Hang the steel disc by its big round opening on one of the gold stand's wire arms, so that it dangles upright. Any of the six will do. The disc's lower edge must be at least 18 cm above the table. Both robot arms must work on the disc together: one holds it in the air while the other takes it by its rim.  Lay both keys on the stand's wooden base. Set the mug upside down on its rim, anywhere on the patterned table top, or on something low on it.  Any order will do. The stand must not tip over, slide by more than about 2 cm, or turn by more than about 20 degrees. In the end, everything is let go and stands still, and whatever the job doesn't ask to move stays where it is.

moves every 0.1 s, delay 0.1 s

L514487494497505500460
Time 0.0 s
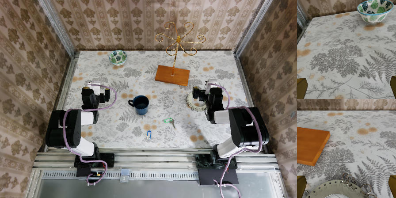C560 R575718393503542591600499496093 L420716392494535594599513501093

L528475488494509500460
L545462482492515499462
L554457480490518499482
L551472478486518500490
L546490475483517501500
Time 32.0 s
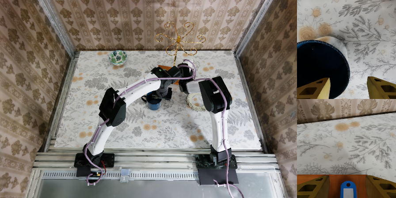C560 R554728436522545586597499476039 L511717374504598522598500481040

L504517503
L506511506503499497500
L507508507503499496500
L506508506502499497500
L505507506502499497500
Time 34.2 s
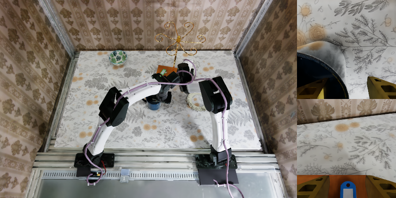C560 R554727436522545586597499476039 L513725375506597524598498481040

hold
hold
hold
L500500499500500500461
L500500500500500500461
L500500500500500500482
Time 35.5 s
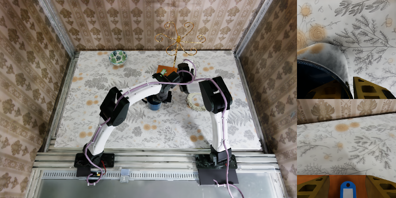C560 R554727436522545586597499476039 L513724375506597524598498482007

L498467497
L495480495
L494489493
L495490495
L498490497
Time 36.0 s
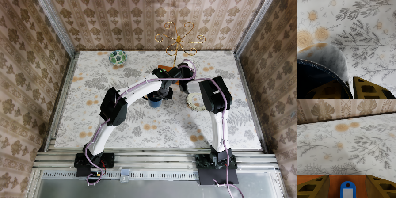C560 R554728436522545586597499476039 L513717376506597524598499482007

L499489498
L499490498
L500491499
L500494499
L501494499
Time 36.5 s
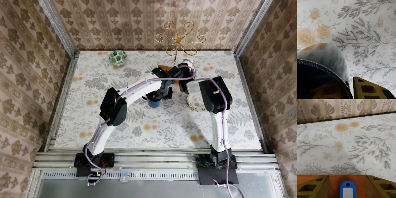C560 R554728436522545586597499476039 L512716375505597523598499482007

L501494500
L501495500
L501495500
L501495500
L501495500
L501496501
L501496501
L501496501
L501496501
L500496501
L500497501
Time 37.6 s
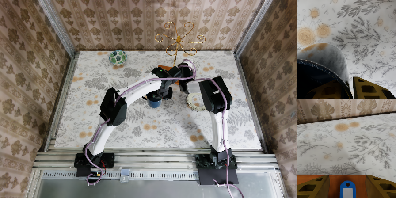C560 R554728436522545586597499476039 L513716375505597523598499482007

L500498501
hold
hold
hold
R497493488 L499498498501498495494
R494486475 L497494495501495491494
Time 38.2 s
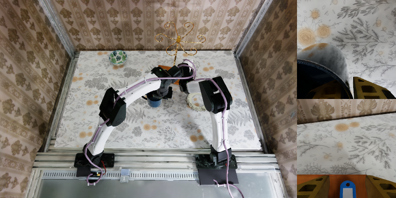C560 R554728435522546586597499476039 L513714375506597523598498482007

R494481472 L496494494501494489494
R491474469503498502540 L498492497501493486494
R493475467504496504540 L500495499501493484494
R496480461503495505535 L500497497501492484494
R494480462504492507515 L501497497501492483494
